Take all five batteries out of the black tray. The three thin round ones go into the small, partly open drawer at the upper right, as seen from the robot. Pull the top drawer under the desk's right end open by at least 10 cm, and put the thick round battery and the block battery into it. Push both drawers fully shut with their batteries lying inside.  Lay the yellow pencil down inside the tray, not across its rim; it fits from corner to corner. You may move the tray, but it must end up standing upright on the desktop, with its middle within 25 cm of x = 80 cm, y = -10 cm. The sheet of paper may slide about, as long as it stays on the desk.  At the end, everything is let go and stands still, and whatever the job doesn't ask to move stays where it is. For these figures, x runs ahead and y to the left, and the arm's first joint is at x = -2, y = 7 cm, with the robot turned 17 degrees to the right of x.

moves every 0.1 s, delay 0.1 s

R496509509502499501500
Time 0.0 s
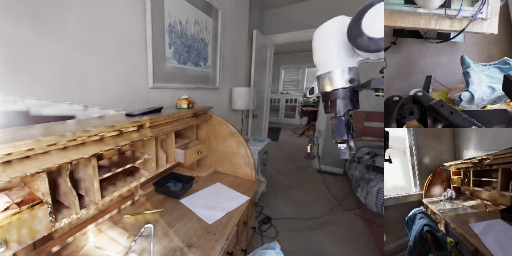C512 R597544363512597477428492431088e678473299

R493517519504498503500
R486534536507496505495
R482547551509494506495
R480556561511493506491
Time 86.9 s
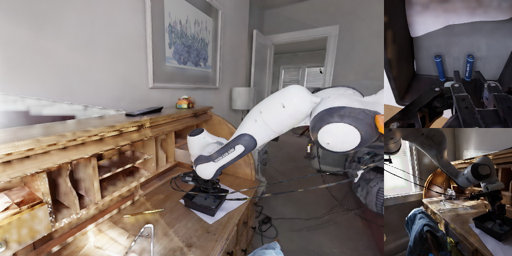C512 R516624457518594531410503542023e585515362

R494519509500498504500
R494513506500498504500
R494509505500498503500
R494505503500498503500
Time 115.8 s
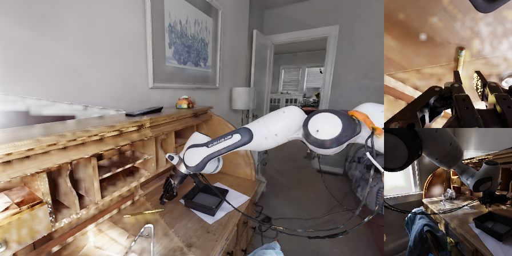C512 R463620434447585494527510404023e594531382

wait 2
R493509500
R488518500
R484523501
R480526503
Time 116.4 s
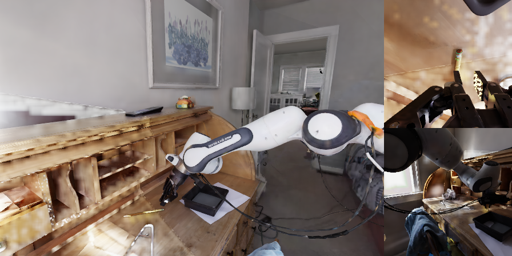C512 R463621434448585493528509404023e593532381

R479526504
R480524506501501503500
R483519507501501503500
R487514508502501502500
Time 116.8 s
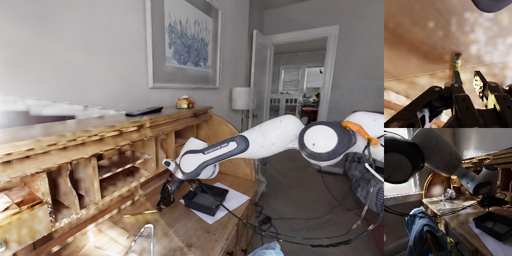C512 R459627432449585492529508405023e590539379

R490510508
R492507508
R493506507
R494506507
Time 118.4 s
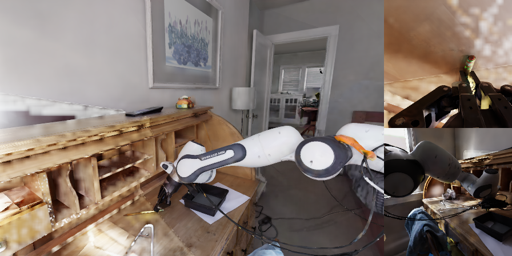C512 R456630434447584494527510404008e588549377

hold
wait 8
R505489499
R509477499
R518460501
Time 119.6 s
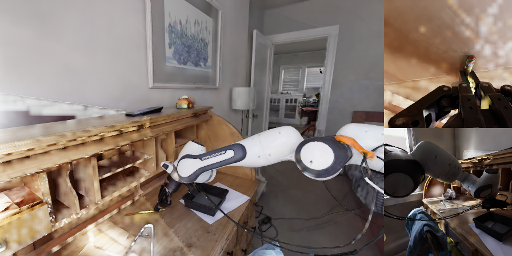C512 R457630435447585494528511404008e588548377

R525443501
R540437503498500499492
R554438503497500497492
R570450504497501495492
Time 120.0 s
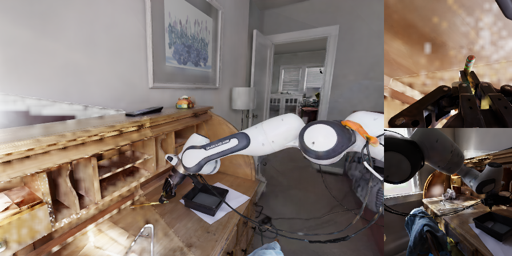C512 R463621440447585495527511404008e593536382

R580462504496501494492
R584473502496501494492
R585479500496501495492
R583483498496502496492
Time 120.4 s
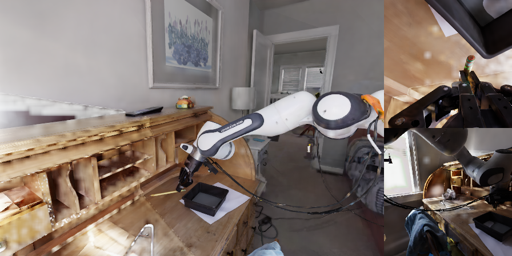C512 R483613447452588493526507404008e605518387

R582485498497502496492
R579485499497502496492
R578485500498502497492
R566484498498502497492
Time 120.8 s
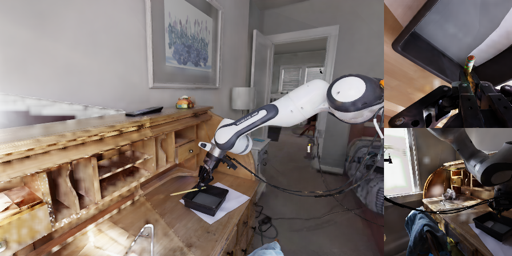C512 R507613452457590491525502403008e618508390

R556484495498502498492
R536483490
R520483486
R508483484
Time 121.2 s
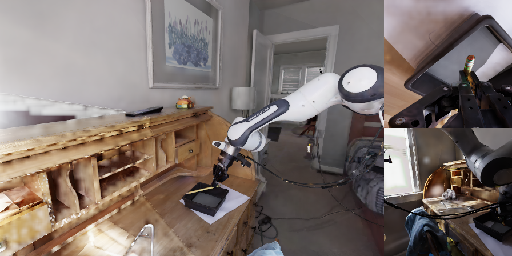C512 R523614456459591490524500403008e626502390

R502484484
R501484486
R501484488
R502485492
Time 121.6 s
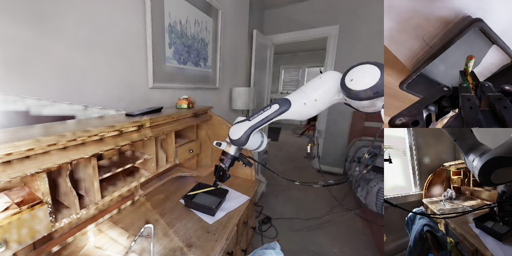C512 R523613453460591489524499403008e627500389

R503488495
R502493498
R501498500
R500502501
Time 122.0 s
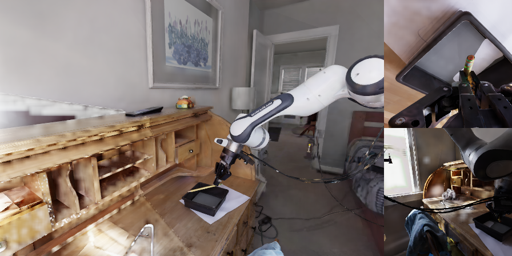C512 R525609451459591490524499403008e627496387

R498503502
R497503503
R496502503
R496502502
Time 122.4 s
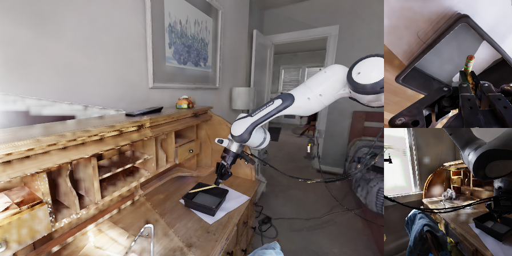C512 R525609451459591490524500403008e628496386

R496502502
R497502502
R497502502
R497502502
R497501502
R497500502
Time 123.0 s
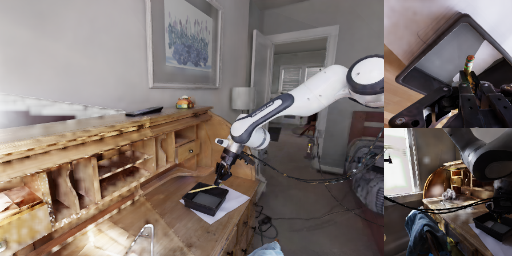C512 R525609451459591490524500403008e628496387

R498499502
R499499502
hold
hold
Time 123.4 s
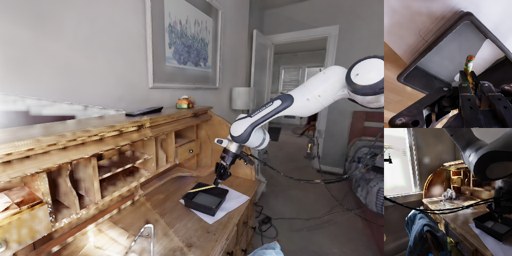C512 R524609452458590490523500403008e627497387

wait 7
R499512498
R497523497499500501492
R497529498
R498531501
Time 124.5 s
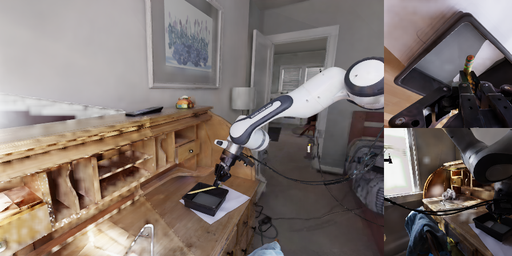C512 R524612451459590489524499403008e627498388

R499529504
R500526506
R500522506
R501520507503501500492
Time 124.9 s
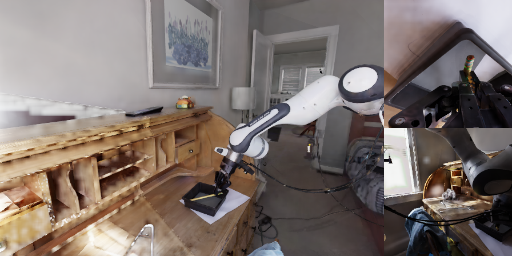C512 R524620449458590487524497403008e626502391

R500514507503501500492
R500510507503501500492
R500505507503501500492
R500503506503501500492
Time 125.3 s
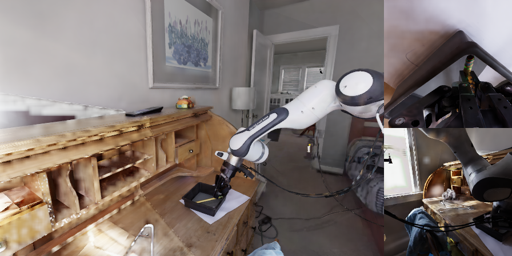C512 R524625450457589487524497403008e626505392

R500502506503501500492
R500502506503501500492
R500502506503501499492
R500502505503501499492
R501502504503501499514
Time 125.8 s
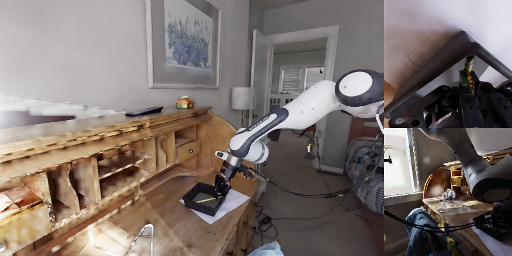C512 R524625450457589488523498403008e626505392

R501501503502500499510
R502501501501500499510
R502500501
hold
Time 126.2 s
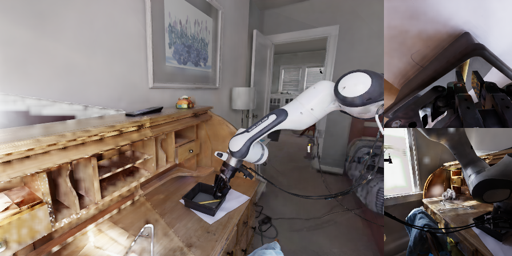C512 R524625451457590490524500403017e625505392

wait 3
R500487499
R499475499
R504456496499501500506
R509440491499500500506
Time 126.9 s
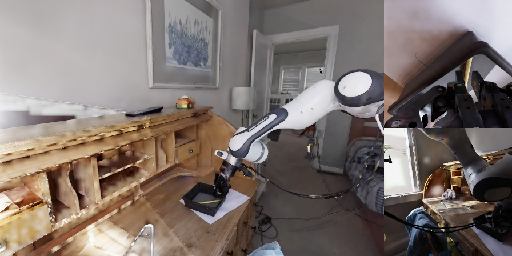C512 R523622453457590491523502403020e626502391

R521434484498500499526
R534434477497500499521
R543439473496500499540
R546444470496500498533
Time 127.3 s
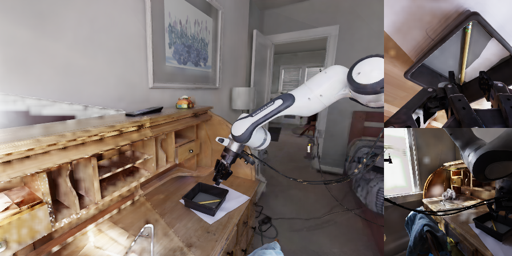C512 R526603453456590493522503402045e630493385

R541455471497498498538
R534464473497498499529
R524478476498497499525
R517488479497497500516
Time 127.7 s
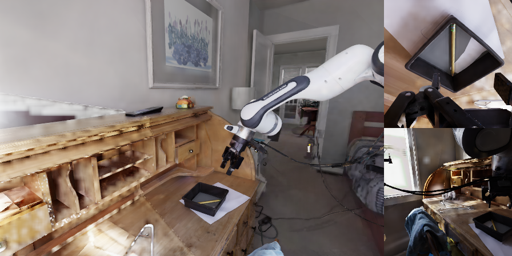C512 R534592450457590493520502402076e635484378

R511495481497497500507
R508498484497497501500
R507498485497497501500
R506497487497497501500
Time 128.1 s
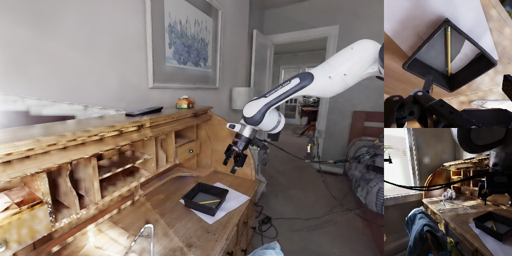C512 R536591449458591493521502402088e636482375

R506497487498497501500
R505496490
R504497493
R503498495
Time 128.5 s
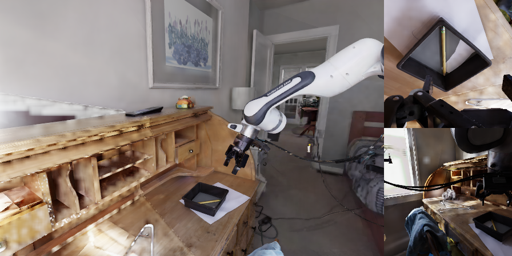C512 R537590446457590490523500403088e637481374

R501499498
hold
hold
R499501501
